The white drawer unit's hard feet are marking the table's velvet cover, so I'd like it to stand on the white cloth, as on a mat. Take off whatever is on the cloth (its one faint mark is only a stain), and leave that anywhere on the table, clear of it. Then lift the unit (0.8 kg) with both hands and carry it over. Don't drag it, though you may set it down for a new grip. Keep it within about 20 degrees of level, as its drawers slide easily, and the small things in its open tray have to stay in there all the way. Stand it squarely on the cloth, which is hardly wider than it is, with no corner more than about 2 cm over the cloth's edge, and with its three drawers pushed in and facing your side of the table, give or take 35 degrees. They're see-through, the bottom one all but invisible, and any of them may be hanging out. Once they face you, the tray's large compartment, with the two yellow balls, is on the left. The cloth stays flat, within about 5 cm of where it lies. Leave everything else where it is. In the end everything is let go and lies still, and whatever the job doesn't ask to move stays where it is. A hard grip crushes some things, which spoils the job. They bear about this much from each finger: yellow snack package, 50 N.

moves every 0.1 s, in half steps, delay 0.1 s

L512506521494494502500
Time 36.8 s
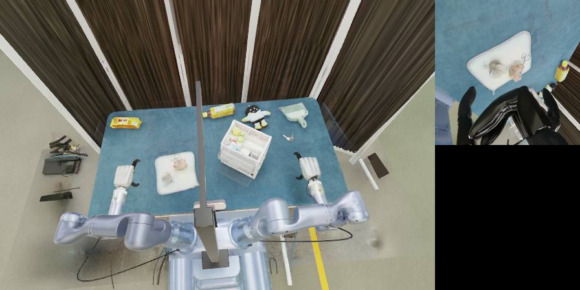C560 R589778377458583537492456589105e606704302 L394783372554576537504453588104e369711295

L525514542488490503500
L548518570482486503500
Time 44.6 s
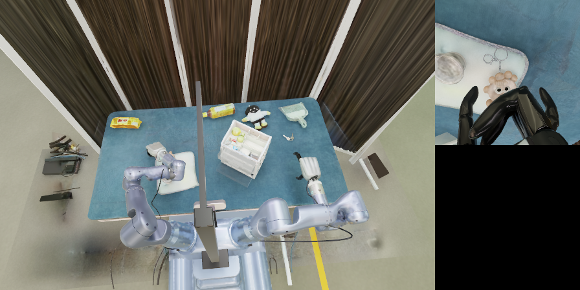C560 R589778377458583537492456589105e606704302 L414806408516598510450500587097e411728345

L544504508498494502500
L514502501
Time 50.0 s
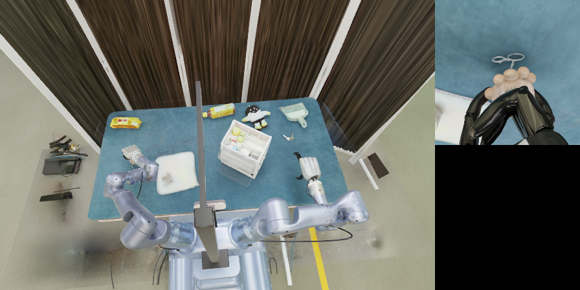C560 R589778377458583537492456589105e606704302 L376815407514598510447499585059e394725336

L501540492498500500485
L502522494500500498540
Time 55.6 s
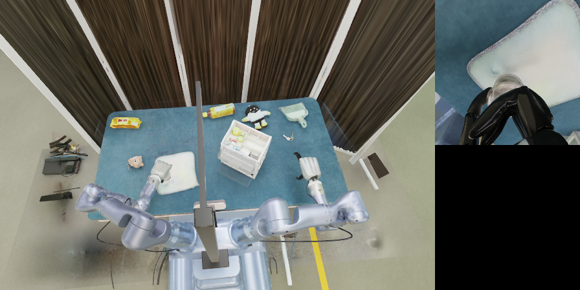C560 R589778377458583537492456589105e606704302 L419810379517598493539499592051e378715321

L399508480500494502490
L382510474500492504490
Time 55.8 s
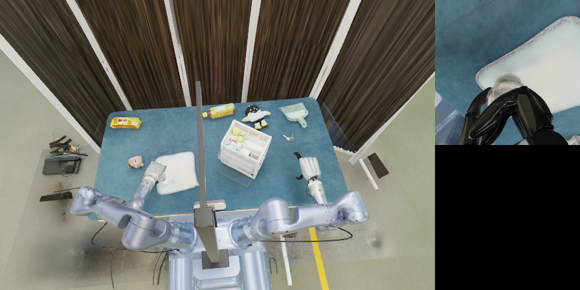C560 R589778377458583537492456589105e606704302 L411810377518598494537499593051e375713317

L380510472500492504490
L386516475500494506490
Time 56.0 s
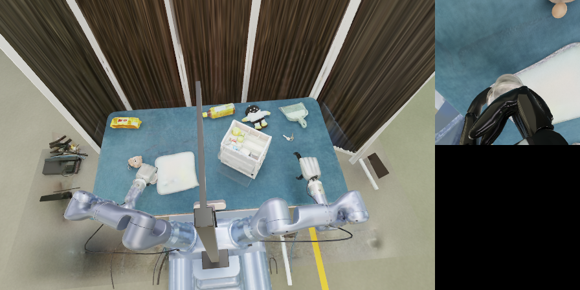C560 R589778377458583537492456589105e606704302 L400811375519598494534499594051e373711313

L395520477500496506490
L425532482
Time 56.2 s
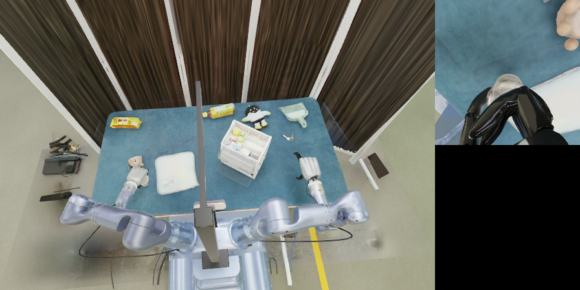C560 R589778377458583537492456589105e606704302 L389813373518598495531499595051e372710310

L449544488
L481540492
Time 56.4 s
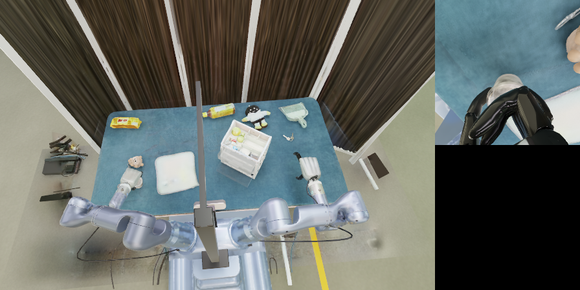C560 R589778377458583537492456589105e606704302 L381817371517598495531500595051e372712308

L492528495
L500514498500500500540
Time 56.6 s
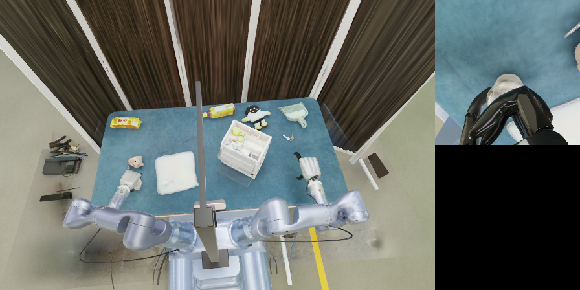C560 R589778377458583537492456589105e606704302 L380820371516599494531500595051e372715308

L500506498500500500540
L498502500500500500540
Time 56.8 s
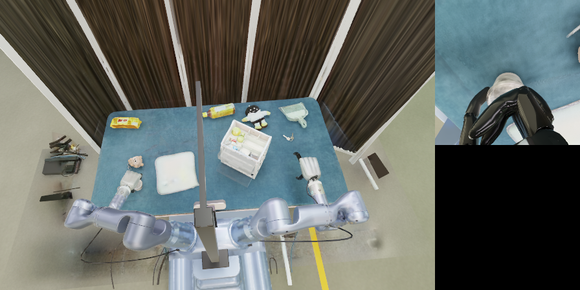C560 R589778377458583537492456589105e606704302 L380821371516598494531500595066e372717308

L498500500500500500525
L500500498500500500512
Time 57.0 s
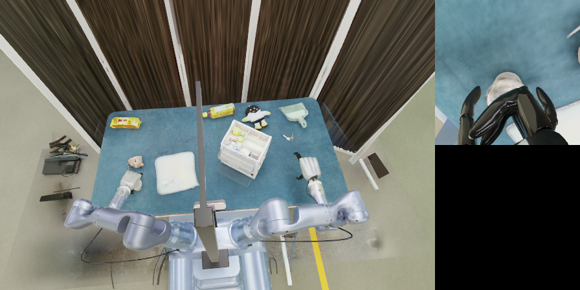C560 R589778377458583537492456589105e606704302 L380821371516598494531500595092e372717308

hold
hold
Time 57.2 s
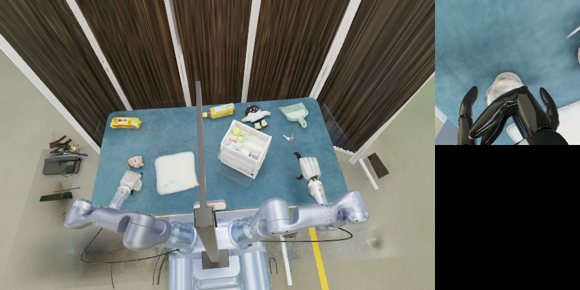C560 R589778377458583537492456589105e606704302 L380821371516598494531500595098e372717308

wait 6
L498472502
L494444504
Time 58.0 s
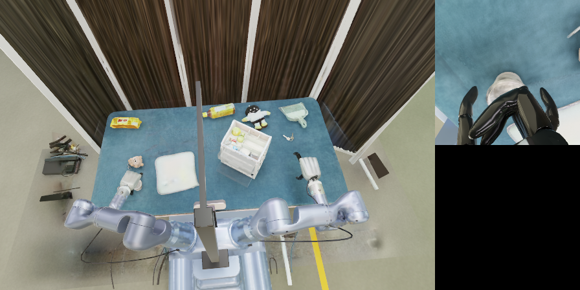C560 R589778377458583537492456589105e606704302 L380821370517598494531500595098e372716308

L515420507495494492500
L544410508487488483500
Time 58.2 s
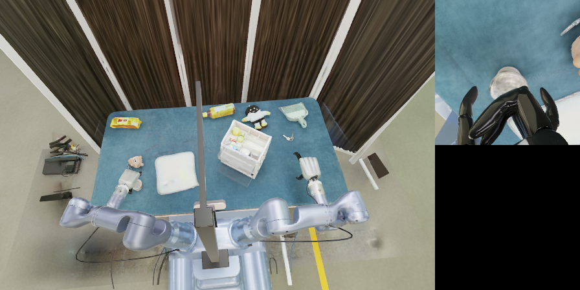C560 R589778377458583537492456589105e606704302 L380814370518598493530501595098e371709308

L584428509480482474500
L606452509475478468500
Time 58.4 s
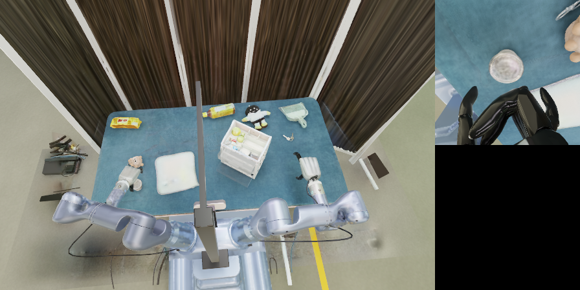C560 R589778377458583537492456589105e606704302 L386806371526596489525504597098e371699310

L624466504471476462500
L622464506471476462500
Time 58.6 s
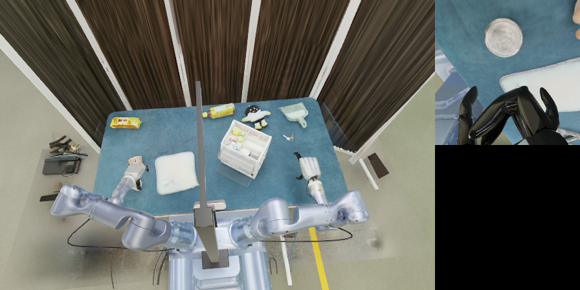C560 R589778377458583537492456589105e606704302 L398802371539590483517511598098e374693314

L622464504471476462500
L622464506473478464500
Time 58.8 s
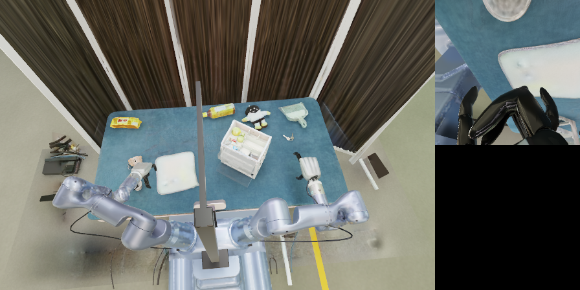C560 R589778377458583537492456589105e606704302 L410799371553582478510520597098e377688319

L624466504473478462500
L624466504471476462500
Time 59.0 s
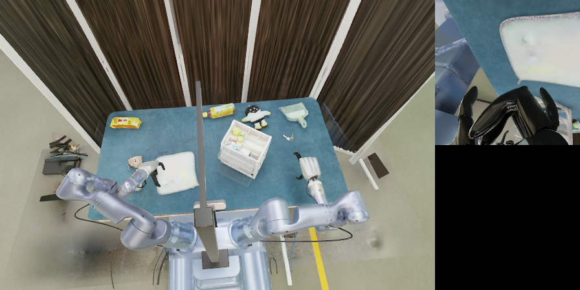C560 R589778377458583537492456589105e606704302 L423795372566571475505528596098e381684324

L622466504471478464500
L624464504473478464500
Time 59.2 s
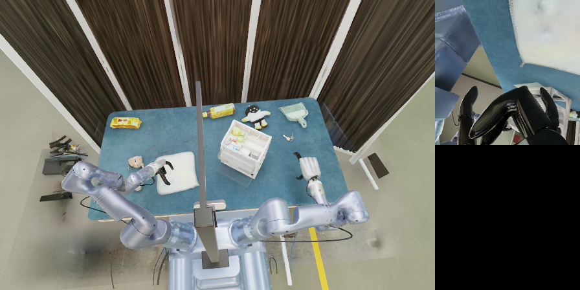C560 R589778377458583537492456589105e606704302 L435792372577558475501538592098e386681329

L624466504473476462500
L624466502473478462500
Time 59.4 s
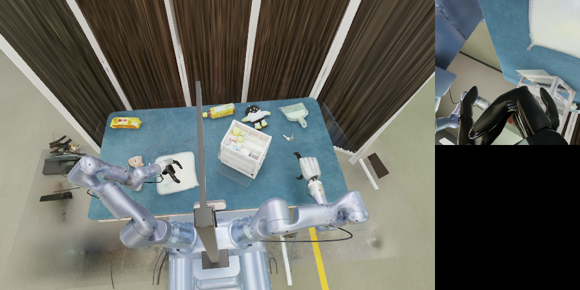C560 R589778377458583537492456589105e606704302 L447788372587545478498548588098e391679333

L624466502475480466500
L624466504477482468500e559494541
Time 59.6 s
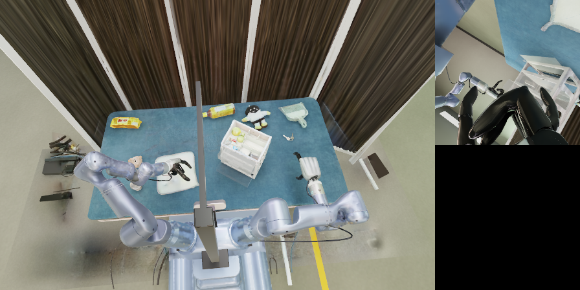C560 R589778377458583537492456589105e606704302 L460785372593531482498556583098e395679336

L624468502484488477500
L618470500491496487500
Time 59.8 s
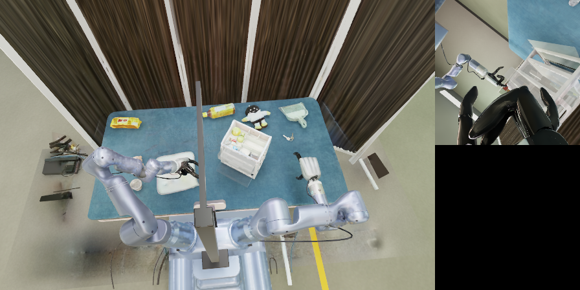C560 R589778377458583537492456589105e606704302 L472781373597519487498563578098e401678340

L598474502495498494500
L578478504496498496500
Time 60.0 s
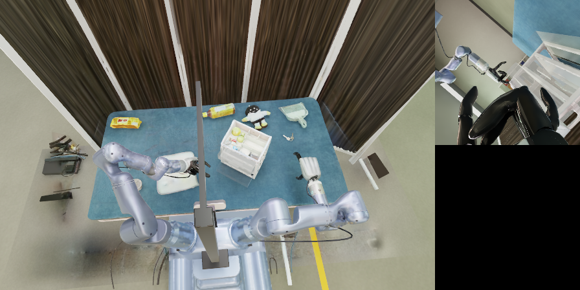C560 R589778377458583537492456589105e606704302 L484779373598515488500565576098e409677344

L542490503
L514496501
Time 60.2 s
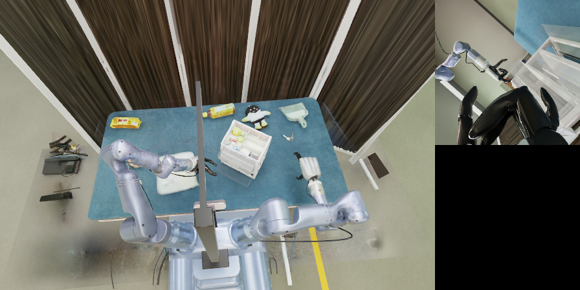C560 R589778377458583537492456589105e606704302 L490777373598513488500566575098e414675345

hold
hold
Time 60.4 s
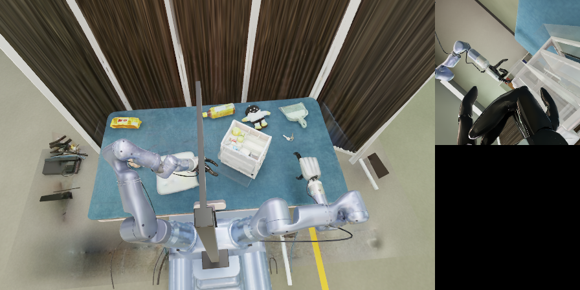C560 R589778377458583537492456589105e606704302 L491777373598513488500566575098e416675346

L502498502
L502498502
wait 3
L514498519
L525498538
L531500543
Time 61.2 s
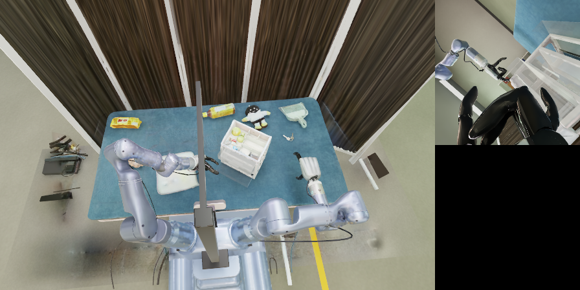C560 R589778377458583537492456589105e606704302 L492776376598513489500566575098e418675346

L529502540
L527502538
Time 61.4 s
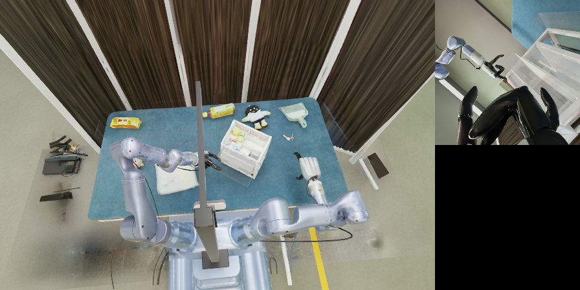C560 R589778377458583537492456589105e606704302 L495776381599513489500566575098e423674347

L527502536
L522502528
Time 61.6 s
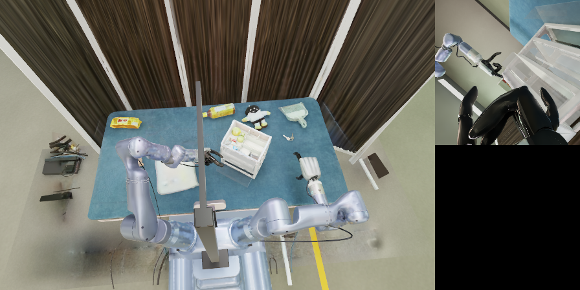C560 R589778377458583537492456589105e606704302 L498776385599513489500566575098e429673347

L516504521
L509504509
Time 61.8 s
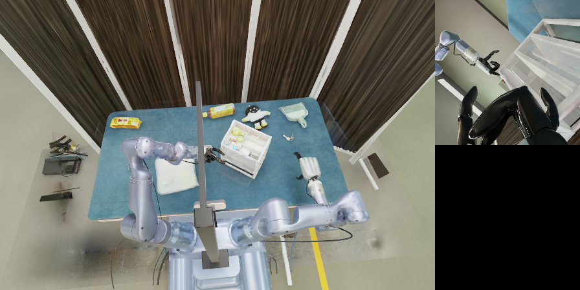C560 R589778377458583537492456589105e606704302 L500776388599513489500566575098e433673347

L502502500
L486512471
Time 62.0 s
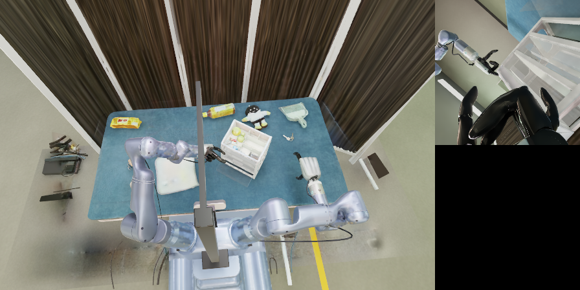C560 R589778377458583537492456589105e606704302 L501776389598513489500566575098e435673347

L470522447
L450538422
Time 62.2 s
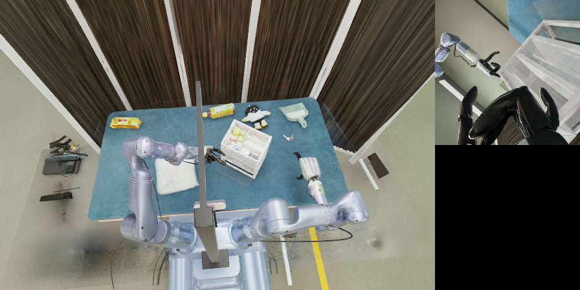C560 R589778377458583537492456589105e606704302 L499778386598513488500566575098e430675348

L441548409
L456582428
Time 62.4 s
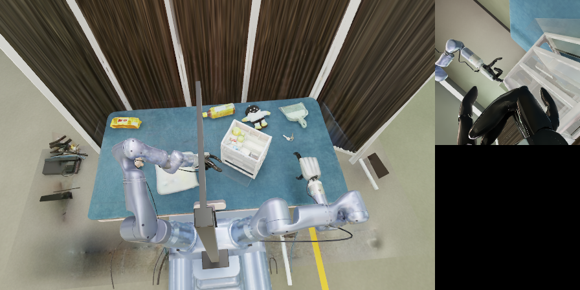C560 R589778377458583537492456589105e606704302 L494782377598513488500566575098e419681349

L475610456
L492620479
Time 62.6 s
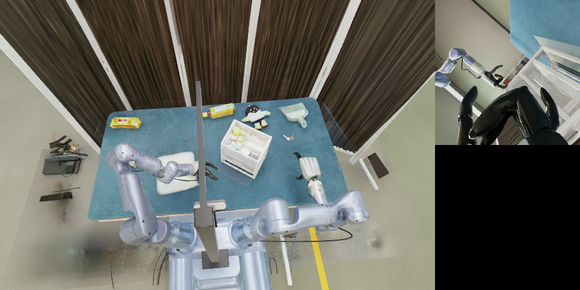C560 R589778377458583537492456589105e606704302 L490791372598514488500566575098e411692349

L502618494
L520572524
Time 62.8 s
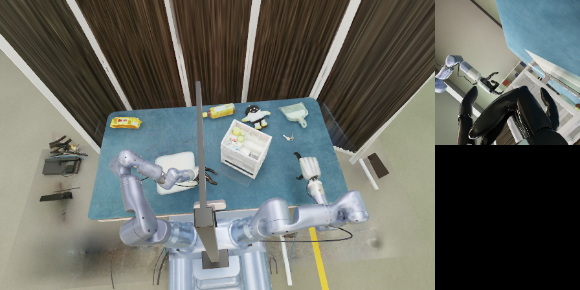C560 R589778377458583537492456589105e606704302 L489803371598513489500566575098e410704350

L535528543
L541502558
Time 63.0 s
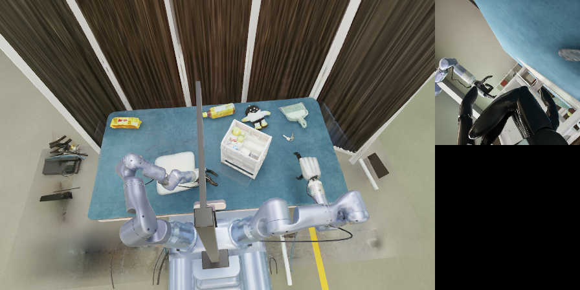C560 R589778377458583537492456589105e606704302 L491809374599513489499566575098e413709351

L536502553
L534500549
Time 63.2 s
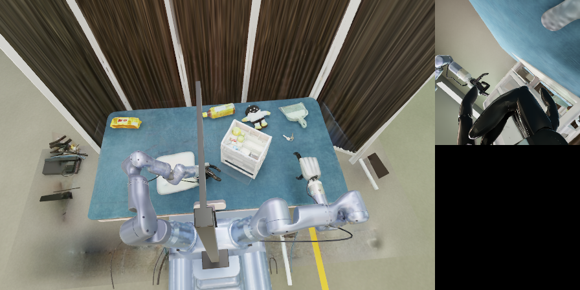C560 R589778377458583537492456589105e606704302 L495809381599513489499566575098e419708352

L534500549
L529502538
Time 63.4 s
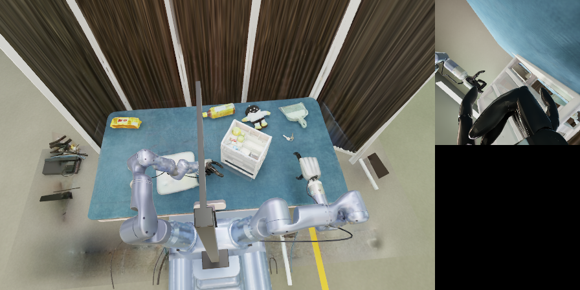C560 R589778377458583537492456589105e606704302 L498809386599513489499566575098e425707353

L522502528
L511502509
